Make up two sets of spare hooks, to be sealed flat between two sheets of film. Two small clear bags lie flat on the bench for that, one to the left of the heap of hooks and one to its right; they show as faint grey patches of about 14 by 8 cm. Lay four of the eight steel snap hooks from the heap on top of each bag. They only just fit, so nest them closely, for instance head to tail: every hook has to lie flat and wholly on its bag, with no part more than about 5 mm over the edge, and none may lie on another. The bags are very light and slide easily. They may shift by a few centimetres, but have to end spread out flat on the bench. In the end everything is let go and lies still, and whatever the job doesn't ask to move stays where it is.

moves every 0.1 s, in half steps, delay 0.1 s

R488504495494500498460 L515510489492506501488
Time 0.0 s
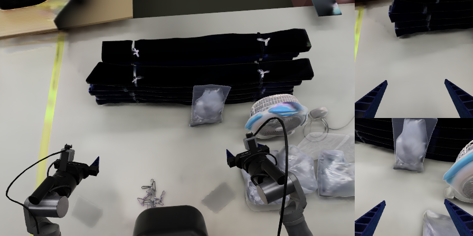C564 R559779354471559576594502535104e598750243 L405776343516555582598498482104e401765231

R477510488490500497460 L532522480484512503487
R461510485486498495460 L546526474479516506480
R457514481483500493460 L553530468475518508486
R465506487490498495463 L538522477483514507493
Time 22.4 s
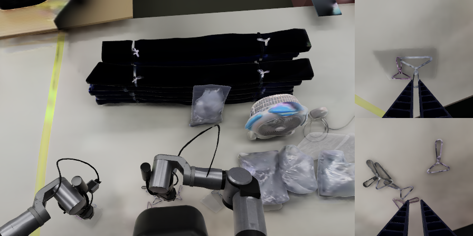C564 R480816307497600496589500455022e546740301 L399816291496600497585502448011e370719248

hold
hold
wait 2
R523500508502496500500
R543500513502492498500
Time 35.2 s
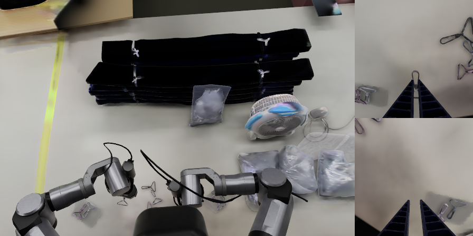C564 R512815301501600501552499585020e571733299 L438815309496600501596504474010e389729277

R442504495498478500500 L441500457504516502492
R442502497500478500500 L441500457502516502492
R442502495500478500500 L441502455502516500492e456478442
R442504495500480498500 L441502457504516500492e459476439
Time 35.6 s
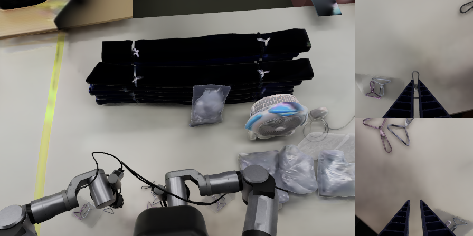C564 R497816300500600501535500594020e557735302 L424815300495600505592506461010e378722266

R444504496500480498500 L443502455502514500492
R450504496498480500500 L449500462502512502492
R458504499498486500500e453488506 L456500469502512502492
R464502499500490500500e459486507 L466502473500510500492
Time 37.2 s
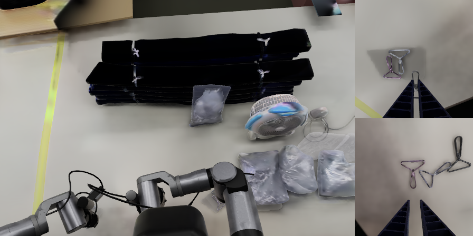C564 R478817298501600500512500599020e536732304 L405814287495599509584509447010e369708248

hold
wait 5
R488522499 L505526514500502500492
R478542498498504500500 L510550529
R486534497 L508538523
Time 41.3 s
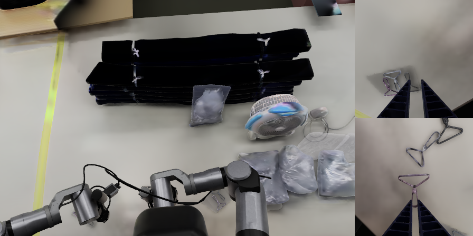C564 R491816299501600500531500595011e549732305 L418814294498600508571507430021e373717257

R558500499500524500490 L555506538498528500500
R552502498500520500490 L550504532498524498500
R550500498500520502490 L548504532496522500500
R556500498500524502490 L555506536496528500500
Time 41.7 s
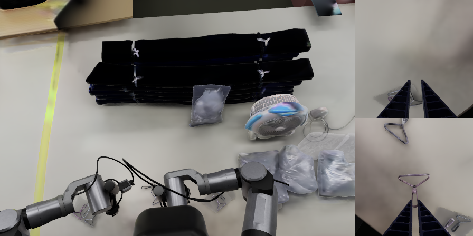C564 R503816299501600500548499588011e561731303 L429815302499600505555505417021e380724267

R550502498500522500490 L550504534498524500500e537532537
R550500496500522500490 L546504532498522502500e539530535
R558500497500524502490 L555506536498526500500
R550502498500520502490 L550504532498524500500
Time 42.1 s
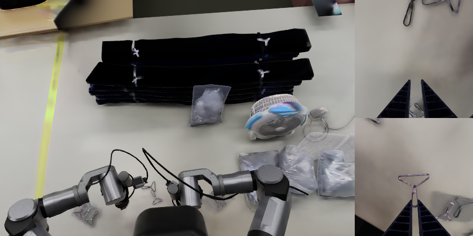C564 R516816299501600501563499578011e573730300 L441816309500600503537503407021e388729276

R544500497500518500490 L542504529498520500500
R542500499500518500490e542500475 L542504527496520500500
R538502499500516500490e538502475 L538504525498518502500
R532502497498514500490 L529504520498514502500
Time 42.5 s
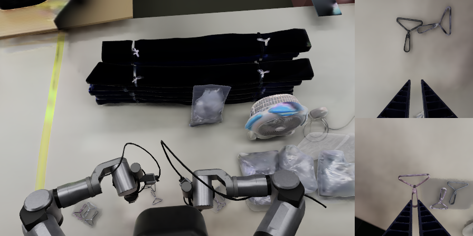C564 R524816300501600501571499570011e581728296 L448816314501600502525501403021e395731282

R520500498500508500490 L517502511498508500500
R514500499500508502490 L513502511500506500500
R512502497500508502490 L517502509500508500500
R514502499500506500490 L517502509498508500500
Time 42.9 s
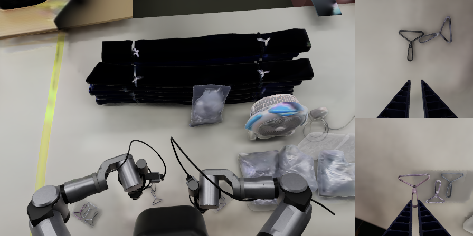C564 R528815299501600501576499565011e586727293 L452817317501600501518501402021e400732285

R510500499500504500490 L511502507498506502500
R510500499500504500490 L510502507500504502500
R510502497498504502490 L512504505500506500500
R510502497498506502490 L511504507
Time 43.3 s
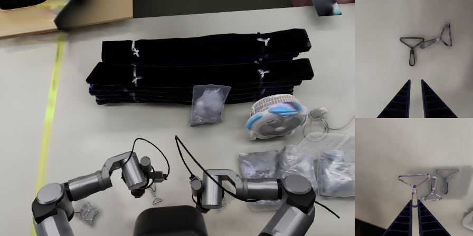C564 R531815299501600501578499562011e588727292 L455817318500600500513500401021e403732287

R508502499 L511502507500504500500
L506502502
hold
hold
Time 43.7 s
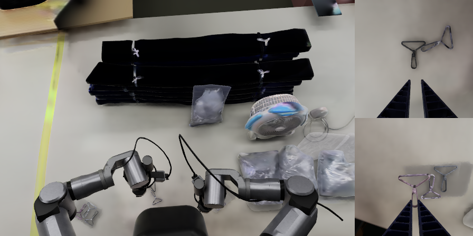C564 R532816299501600500580499560011e589727290 L456817319500600500511500401021e405733288

hold
R508524503 L514524505
R518546505 L525548510
R516548499 L516550503
R506540496 L502540498
R500528498 L498528498
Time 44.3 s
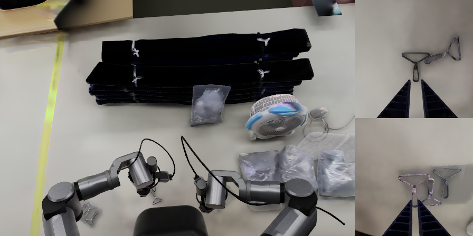C564 R534823300500600501580499560011e590729289 L459824321500600501511501401021e409736288

R502520498 L500520498
R500510500500500500514 L500510498498500500480
R502504498500500500511 L500504498498500500480
R502502500500500500508 L500502498500500500491
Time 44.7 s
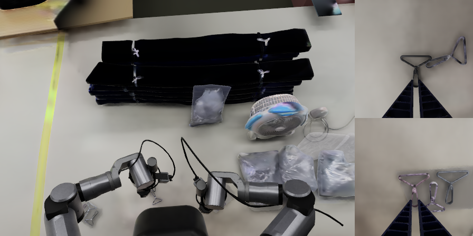C564 R534826300500600500580500560021e589731289 L459828321500600500511500401011e410737288

L500502498500500500491
L500502498500500500491
hold
R500492500 L500492498
R500482500 L500482498
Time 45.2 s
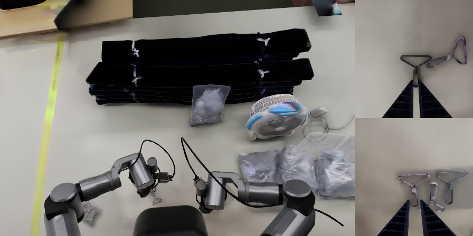C564 R534826300500600500580500560021e589730289 L459827320500600500511500401011e409737288

R496464504 L496466500
R494454504 L494454502
R481450509 L486452499
R473448510 L478456496
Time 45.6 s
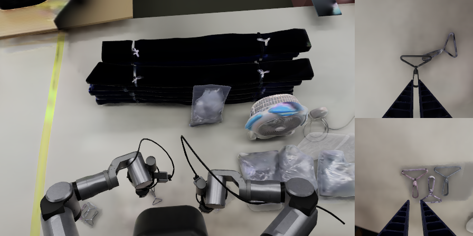C564 R534819300501600500580500560021e590727290 L458821319500600499511499401011e407735288

R479468508 L484474499
R492490505e498506500 L496490502
Re500510496
hold
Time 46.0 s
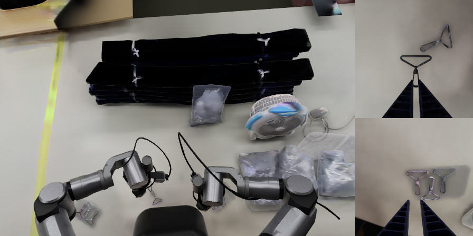C564 R531814301500600500580500560021e588726292 L456817319500600500511500401011e404732287

hold
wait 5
R482500501 L479500492500492500491
R464500503502502500500 L455500486500482500491
R451502508502504502500 L437502479500478500491
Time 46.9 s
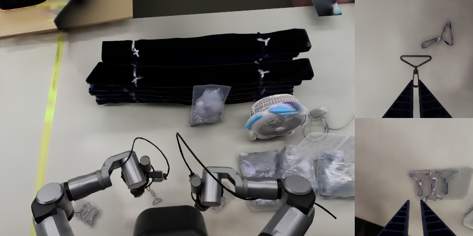C564 R528814301500600500580500560021e586728292 L452816318500600500515500401011e401731286

R449502506502504502500 L436502477500476500491
R455502507 L443502480500478500491
R453502506502504500500 L443502480500478498491
R451504508502506500500 L438502477502476498491
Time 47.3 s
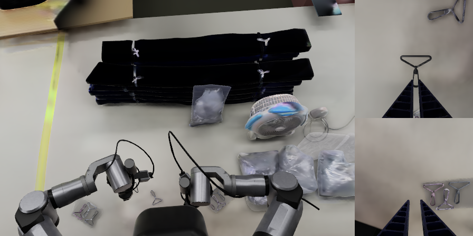C564 R516814302499600502582500558021e577732297 L438816314500600501534501406011e390729278

R453502506 L441502479500478500491
R455502507502504500500 L443502480500480500491
R451502506502506500500 L437502479502476500491e464494453
R455504507 L441502479500478500491e467494455
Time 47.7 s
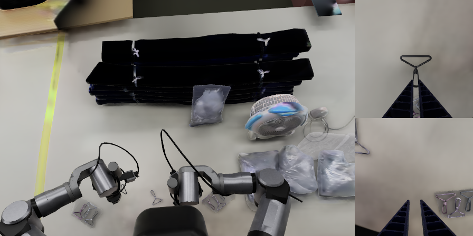C564 R506814303498600503583500555021e568735299 L425816310499600502550502413011e382725270

R455504509502504500500 L443502480500478500491
R451502508502506500500 L435502479500476500491
R455502507 L442502477500478500491
R455502509502504500500 L441502479500478500491
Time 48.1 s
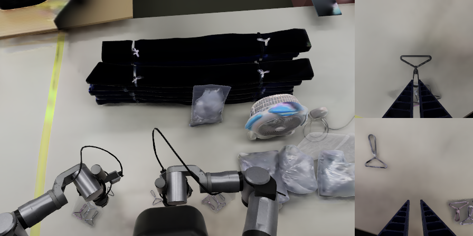C564 R497815304497600504584500554021e559737301 L413816307499600502562502422011e376722262

R451502508502506502500 L438502477500476500491
R453502506 L437502481500476502491
R457502507502504500500 L443502482500480502491
R457502507 L447502484500480500491
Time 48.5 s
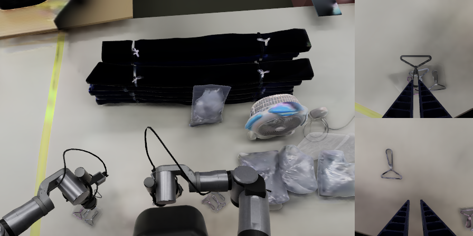C564 R486815305496600505586500551021e550738302 L400816303498600503575503434011e371716255

R465502505502504500500e465490507 L453502484500482500491
R475502506e475488506 L463502487500486502491
R484502505 L477502490500492500491
R486502503 L481502492500492500491
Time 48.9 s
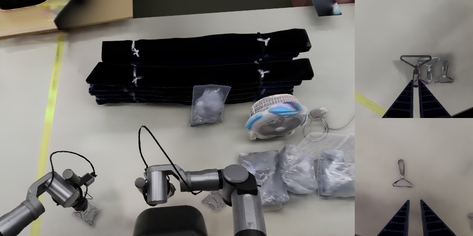C564 R480815306496600506587500550021e544737303 L393816301497600502581503441011e370713251

R486502503 L478502494500492500491e497502486
R486502503500502502500 L480502494500494500491
R490500501 L485504493500494500491
R492500501 L487502493
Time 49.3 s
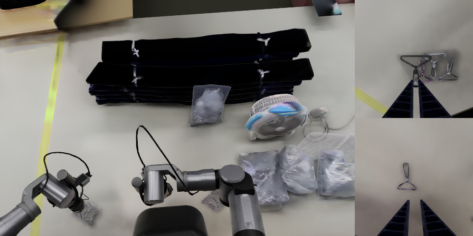C564 R477816306496600506587501549021e541736303 L389816300497600503584504445011e369712249

R490500503 L486502495500496500491
R490500503e488488505 L486502495500494502491
R490500503502502500500e488486505 L486502495
R496502504 L492502497
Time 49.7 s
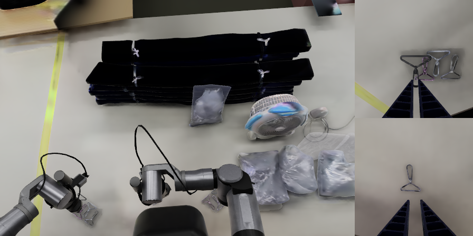C564 R475815307496600506587501549021e540736303 L387816299497600503585504448011e369712248

L496502498
hold
hold
R484520519 L494518498
R469538536 L488534497
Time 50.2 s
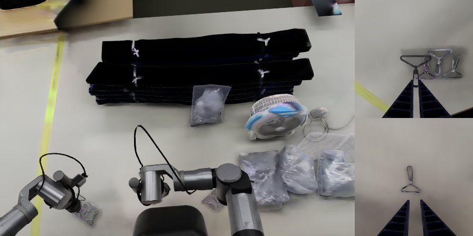C564 R474816307496600507587500549021e538735303 L386816299496600503585504448011e369712248

R467542542 L488540495500498498491
R484538527 L492538495
R499536510 L496538496
R504530500 L502530496
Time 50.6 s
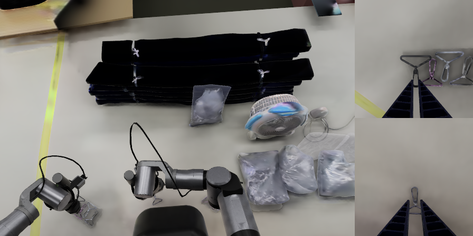C564 R469824314496600507587500549021e531737301 L384823299497600503586504449011e369715248

R502520496 L502520498
R500510498498500500479 L500510498500500500514
R500504498498500500479 L500506498500500500512
R500500500498500500491 L500504498500500500508
